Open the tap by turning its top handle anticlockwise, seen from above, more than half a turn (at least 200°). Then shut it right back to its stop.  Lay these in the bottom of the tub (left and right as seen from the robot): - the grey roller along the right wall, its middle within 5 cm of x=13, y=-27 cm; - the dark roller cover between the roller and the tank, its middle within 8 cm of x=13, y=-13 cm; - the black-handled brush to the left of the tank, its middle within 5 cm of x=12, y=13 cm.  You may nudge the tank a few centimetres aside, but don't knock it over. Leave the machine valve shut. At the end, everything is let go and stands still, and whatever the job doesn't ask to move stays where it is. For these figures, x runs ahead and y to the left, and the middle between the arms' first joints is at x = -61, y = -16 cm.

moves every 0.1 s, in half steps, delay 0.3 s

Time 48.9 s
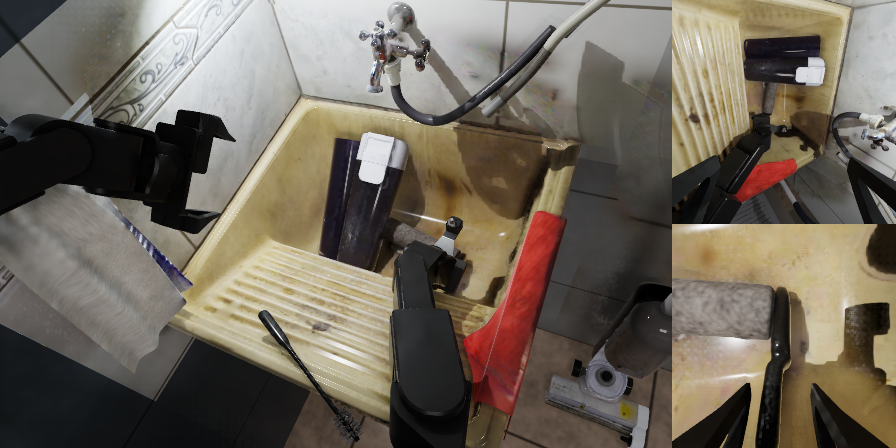C553 R510729375523593530583498444045e497650293 L436612359527582550535443575099e392539275

R488504499
R491502500
R494502501
R494500501
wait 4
R503500501500500500460
R502502499500500500460
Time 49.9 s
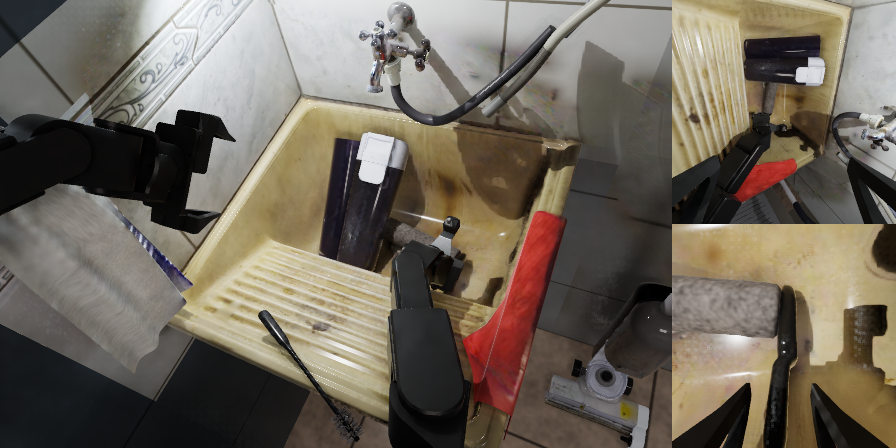C553 R509729375522593530584498445045e497650293 L436612359527582550535443575099e392539275

R504500498500502500470
R502500499500500500489
R502500499500500500491
R502502499500500500491
R500500500501500502491
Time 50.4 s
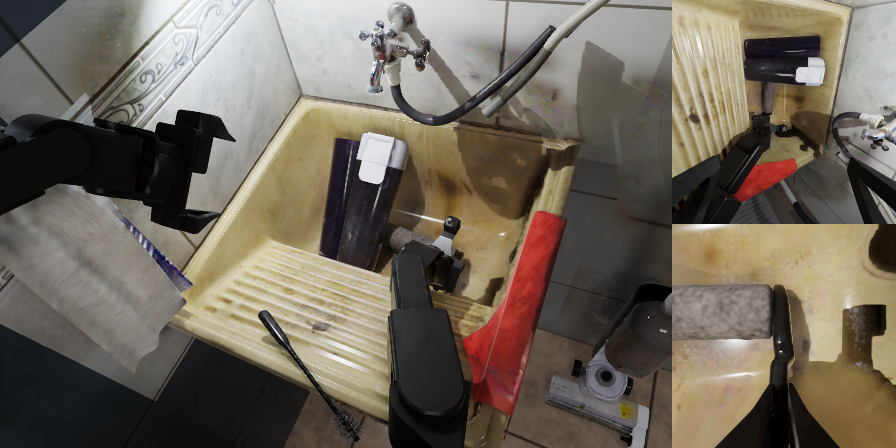C553 R509729375523593530583498444010e497650293 L436612359527582550535443575099e392539275

hold
hold
hold
hold
hold
hold
